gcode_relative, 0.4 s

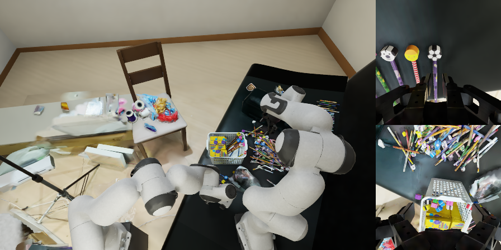R 501 -519 303, 0 24 -97, -100 -2 0, 85. L 205 -159 20, 22 27 -94, -77 64 1, 18. Camera -155 -43 1369, 56 -2 -83, -7 -100 -3

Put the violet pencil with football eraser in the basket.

T1 G91 G1 X0.0 Y0.0 Z0.0 A0.0 B0.0 C0.0 S84.7
T2 G91 G1 X-2.0 Y-1.5 Z-16.7 A0.0 B0.0 C0.0 S17.8
